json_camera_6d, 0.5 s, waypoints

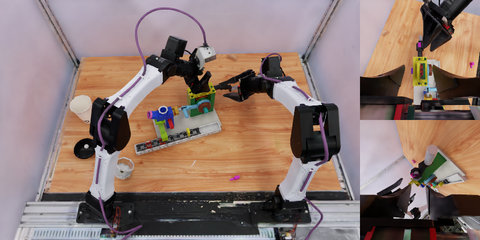R 180 -123 992, -63 -8 77, 24 92 30, 41. L 93 -150 964, 83 6 56, 28 82 -50, 80. Camera 955, -4 -51 -86
{"right": {"position": [0.180, -0.123, 0.992], "rotation": [0.734, -0.377, 0.565, 0.242, 0.922, 0.301], "gripper": 0.041}, "left": {"position": [0.093, -0.150, 0.964], "rotation": [0.487, -0.568, -0.663, 0.282, 0.821, -0.497], "gripper": 0.080}}

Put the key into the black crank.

{"right": {"position": [0.211, -0.124, 0.977], "rotation": [0.695, -0.384, 0.608, 0.259, 0.922, 0.286], "gripper": 0.041}, "left": {"position": [0.059, -0.154, 0.942], "rotation": [0.500, -0.562, -0.659, 0.321, 0.827, -0.462], "gripper": 0.080}}
